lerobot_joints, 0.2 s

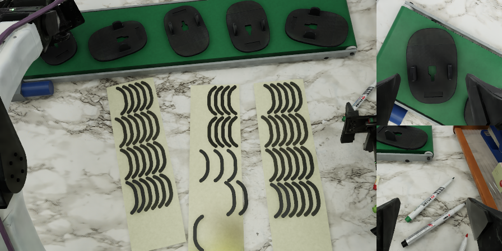R joints 13 94 11 77 11 -4, 361 -256 81, 99 3 -10, 4 -100 9, 87. L joints 3 120 95 -22 -23 -22, 534 386 95, 61 42 -67, 55 -83 -2, 87. Camera 4 0 852, 38 10 -92, 4 -99 -9
{"right_j1.pos": 13.4, "right_j2.pos": 94.2, "right_j3.pos": 10.8, "right_j4.pos": 77.0, "right_j5.pos": 10.9, "right_j6.pos": -4.2, "right_grip.pos": 100, "left_j1.pos": 2.7, "left_j2.pos": 120.4, "left_j3.pos": 95.0, "left_j4.pos": -21.6, "left_j5.pos": -22.7, "left_j6.pos": -22.3, "left_grip.pos": 100}

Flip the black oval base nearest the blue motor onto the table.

{"right_j1.pos": 13.4, "right_j2.pos": 94.2, "right_j3.pos": 10.8, "right_j4.pos": 77.0, "right_j5.pos": 10.9, "right_j6.pos": -4.2, "right_grip.pos": 100, "left_j1.pos": 3.3, "left_j2.pos": 120.7, "left_j3.pos": 95.4, "left_j4.pos": -20.9, "left_j5.pos": -23.5, "left_j6.pos": -23.1, "left_grip.pos": 100}
